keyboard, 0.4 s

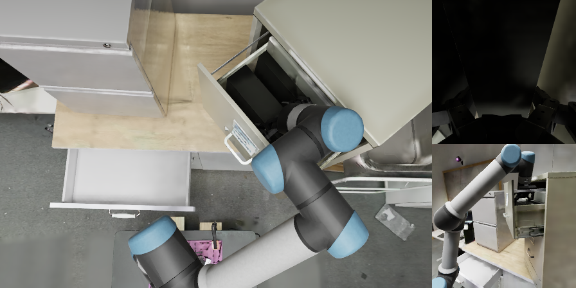R 140 816 236, -26 90 34, -79 1 -62, 78. Camera 1414, 0 98 20, 100 0 0

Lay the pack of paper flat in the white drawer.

> f4
